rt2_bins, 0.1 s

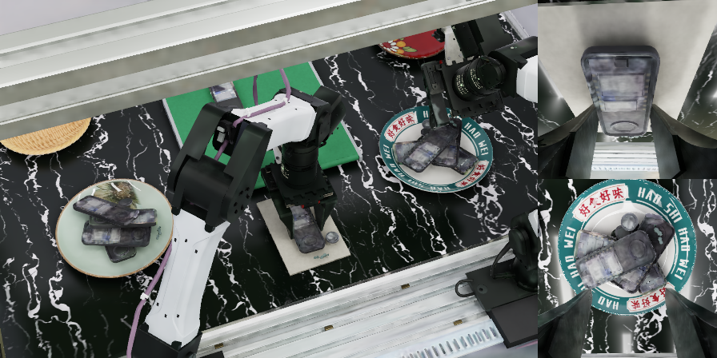R 268 -278 136, 56 0 -83, 0 -100 0, 64. L 213 6 21, -2 1 -100, 0 -100 -1, 46. Camera -522 323 1198, 57 -20 -80, -33 -94 0

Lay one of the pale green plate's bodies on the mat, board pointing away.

0 128 128 128 128 128 128 66 128 128 128 128 128 128 254
